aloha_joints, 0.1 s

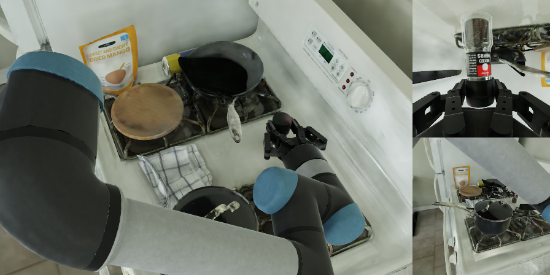R joints -199 -42 76 -90 -17 -303, 767 127 130, 15 96 -24, -98 17 5, 39. Camera 385 -363 866, 23 56 -79, 92 -38 0
[-3.473, -0.730, 1.322, -1.563, -0.296, -5.287, 0.46]

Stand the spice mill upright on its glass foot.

[-3.478, -0.724, 1.335, -1.588, -0.276, -5.292, 0.00]
